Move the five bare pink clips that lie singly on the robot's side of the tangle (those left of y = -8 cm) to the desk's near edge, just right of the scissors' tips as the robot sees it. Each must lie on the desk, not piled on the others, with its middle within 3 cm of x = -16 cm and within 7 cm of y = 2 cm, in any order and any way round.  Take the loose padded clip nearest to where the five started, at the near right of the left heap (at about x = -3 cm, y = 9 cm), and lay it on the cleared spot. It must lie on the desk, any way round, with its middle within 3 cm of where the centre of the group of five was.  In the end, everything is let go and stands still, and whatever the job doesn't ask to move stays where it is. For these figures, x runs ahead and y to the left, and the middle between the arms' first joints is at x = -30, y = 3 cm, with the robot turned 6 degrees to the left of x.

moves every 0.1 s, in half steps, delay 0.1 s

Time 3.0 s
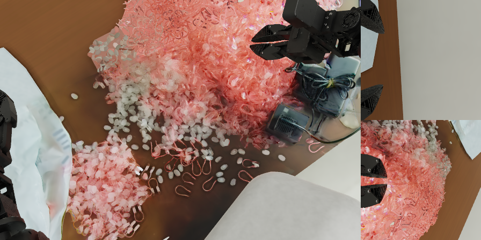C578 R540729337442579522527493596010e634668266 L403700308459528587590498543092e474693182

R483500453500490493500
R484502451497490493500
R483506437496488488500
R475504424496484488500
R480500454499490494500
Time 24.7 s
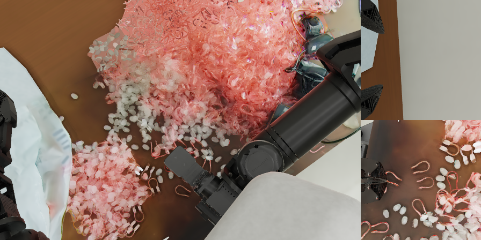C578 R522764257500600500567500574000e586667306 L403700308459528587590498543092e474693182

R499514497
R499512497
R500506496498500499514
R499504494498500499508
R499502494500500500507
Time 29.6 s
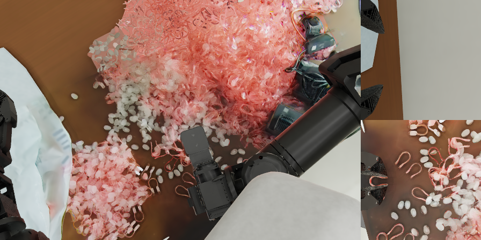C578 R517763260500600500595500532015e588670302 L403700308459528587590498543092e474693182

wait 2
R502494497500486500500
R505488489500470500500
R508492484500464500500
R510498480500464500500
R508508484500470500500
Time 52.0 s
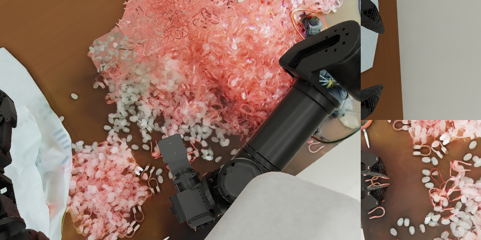C578 R508762253501600500590500544016e570666306 L403700308459528587590498543092e474693182

R483500460502476501500
R484506469502478501500
R488512474500480500500e461492494
R490512479500484500500e467492496
R493508486500486500500
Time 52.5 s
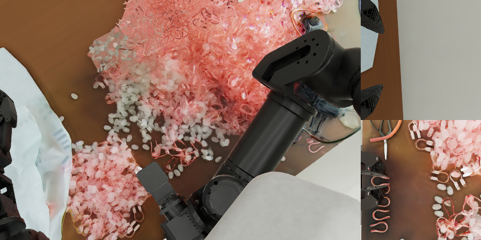C578 R504763246500600500580500560016e560666304 L403700308459528587590498543092e474693182

R493508486500488500500
R494508487500490500500
R495510490
R498514496
R499512497
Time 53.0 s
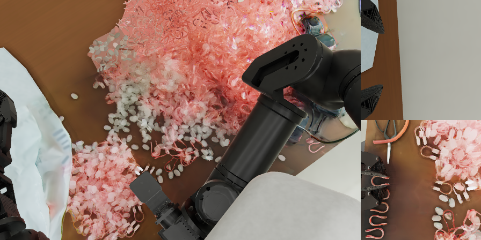C578 R503765244500600501576500565016e557666303 L403700308459528587590498543092e474693182

R502506494498500499514
R500502493498500499508
R500500493499500502506
R499500494
R500500493
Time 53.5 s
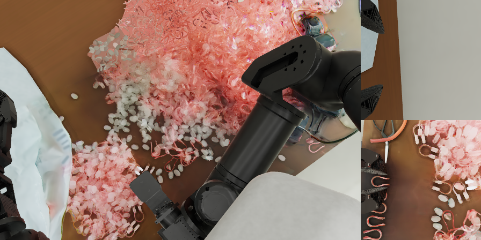C578 R503766244500600501576500565024e557666302 L403700308459528587590498543092e474693182

hold
hold
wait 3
R500488500
R500474500
R481472526500514500500
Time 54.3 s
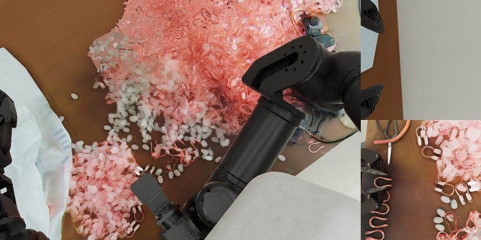C578 R504764243500600500576500565024e557666303 L403700308459528587590498543092e474693182

R460476551500528500500
R467486543502522501500
R469494542502518501500
R469498544500518500500
R465498551502520501500
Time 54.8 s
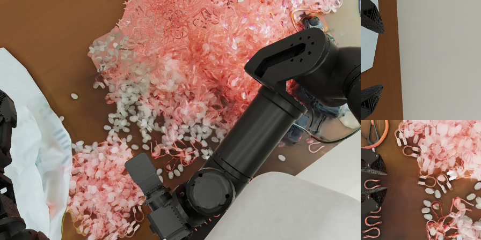C578 R496762252501600500586500550024e558664304 L403700308459528587590498543092e474693182

R472498539502516501500
R476498530500514500500
R479500525500512500500
R480500523500510500500
R486500515499508502500
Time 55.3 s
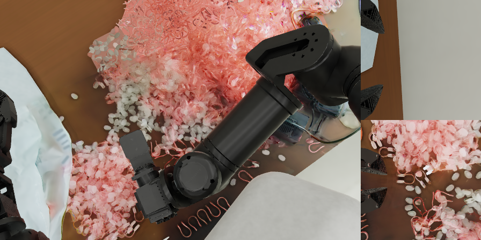C578 R491762260501600500592499540024e558664304 L403700308459528587590498543092e474693182

R487500513501508503500
R490500512500508500500
R490500512500508500500
R487500513500508500500
R491500506
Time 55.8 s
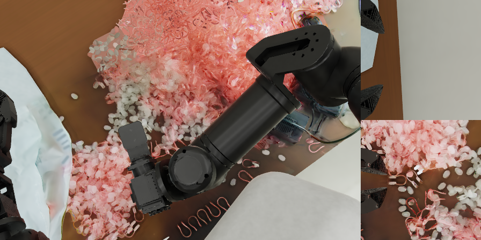C578 R489762263501600500594499534024e558664304 L403700308459528587590498543092e474693182

R496498502
hold
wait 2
R496506507500498500500
R494514513500494500500
R494512513
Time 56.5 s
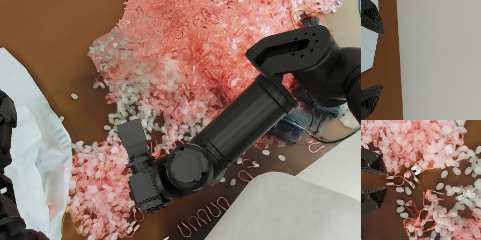C578 R488764265501600500594500535024e557664304 L403700308459528587590498543092e474693182

R497510508
R499512502
R500510500500500500487
R501504498500500500487
R501502498500498500490
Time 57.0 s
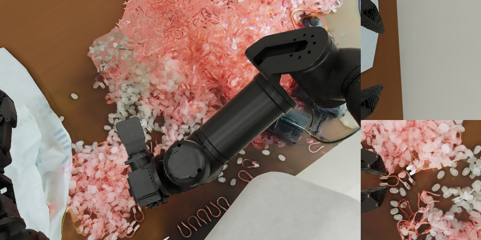C578 R488765266500600500594500535018e557664304 L403700308459528587590498543092e474693182

R501502498500498500493
R501502498500500500493
R500502500500500500494
R502486497
R503472495
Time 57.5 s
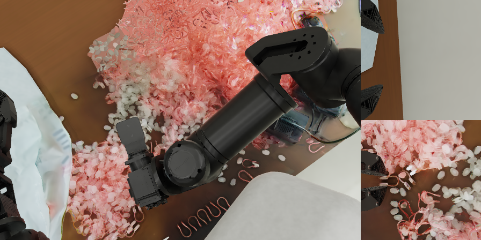C578 R488765265500600500594500535018e557664304 L403700308459528587590498543092e474693182

R501478498
R497490505
R498496506
R498496506
R498496506
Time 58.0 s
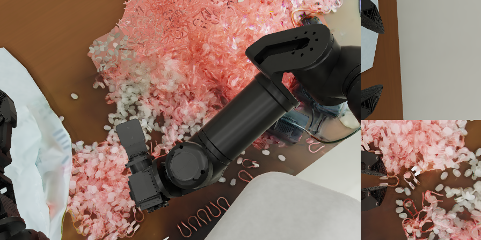C578 R488762264501600500593500536018e558663305 L403700308459528587590498543092e474693182

R498498503
hold
hold
R529494507
R558488513
R547494509
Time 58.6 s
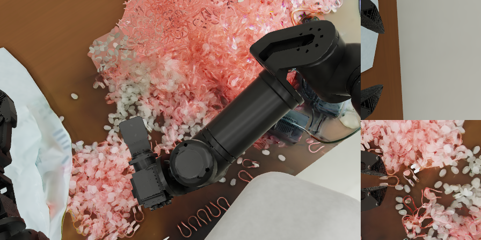C578 R493761266500600500594500535018e561663306 L403700308459528587590498543092e474693182

R546498506
R554500508
R563504512
R538502503
R529506502
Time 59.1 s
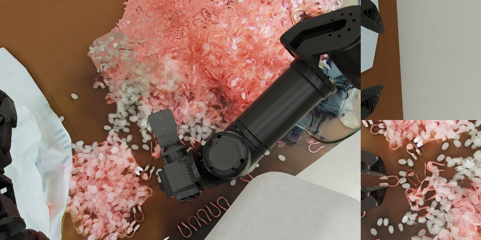C578 R505761269501600500594499535018e572661310 L403700308459528587590498543092e474693182

R529510502
R531514503
R527512498
R523510498
R521508497
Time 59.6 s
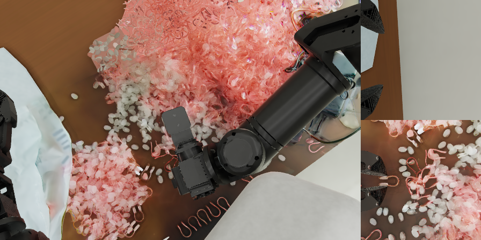C578 R510762270500600500594500535018e576660311 L403700308459528587590498543092e474693182

R517508496
R510512495
R506516494
R505516496
R502510494500498500514
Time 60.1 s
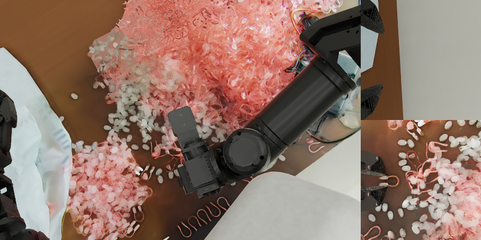C578 R512765271500600500594500535018e578660311 L403700308459528587590498543092e474693182

R502504494500498500506
R502502494
R502502494
R502502494
R502502494
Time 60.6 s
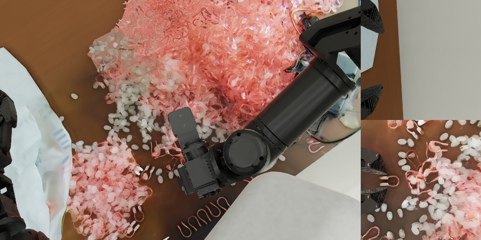C578 R512765270500600500594500535024e578661311 L403700308459528587590498543092e474693182

hold
hold
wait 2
R500484500
R500468500
R515438514505492503540
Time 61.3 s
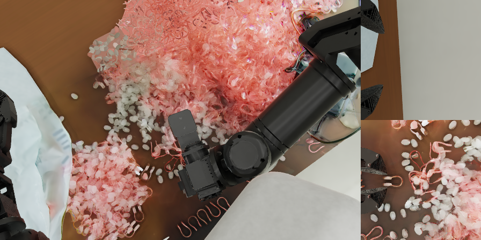C578 R513763269501600500593499536024e581659312 L403700308459528587590498543092e474693182

R532416528510486506540
R556420538512482508540
R570434543511482505540
R561458539509488504532
R539474528505492503521
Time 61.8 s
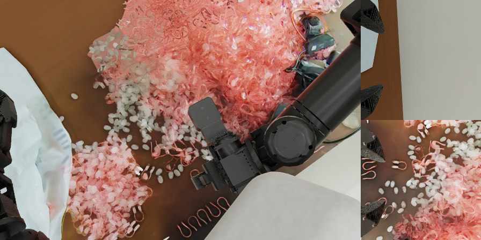C578 R525746277495600508587500549083e593648316 L403700308459528587590498543092e474693182

R527484517503494502510
R520488517
R519490512502496501500
R514492511504496500500
R511492512
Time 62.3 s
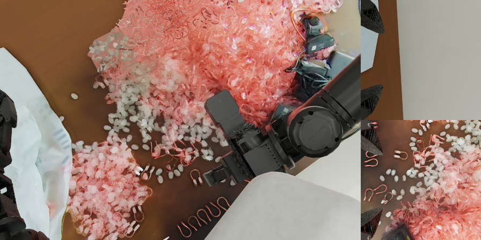C578 R531744280493599510585500553093e601643316 L403700308459528587590498543092e474693182

R512492510
R514492511502498501500
R511494509
R506496506
R501498506
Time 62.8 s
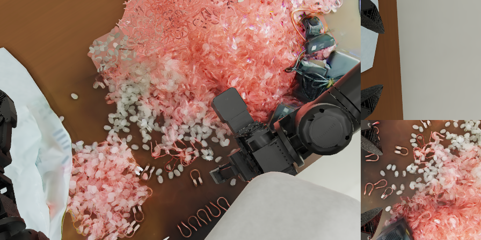C578 R533742281493599511584500554093e605641316 L403700308459528587590498543092e474693182

R500498504
R500498504
R500498504
hold
hold
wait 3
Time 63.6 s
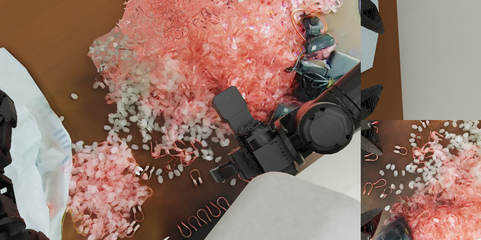C578 R533742282493599511584500554093e605641316 L403700308459528587590498543092e474693182

hold
hold
hold
hold
hold
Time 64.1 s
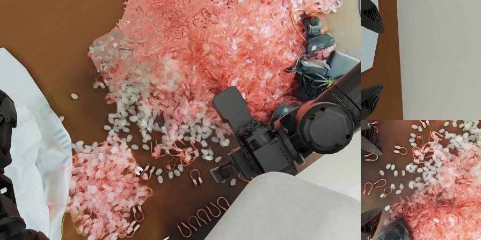C578 R533742282493599511584500554093e605641316 L403700308459528587590498543092e474693182

hold
hold
hold
hold
hold
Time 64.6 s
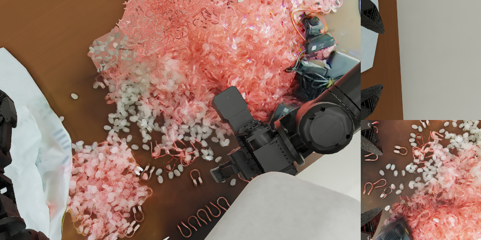C578 R533742282493599511584500554093e605641316 L403700308459528587590498543092e474693182

done
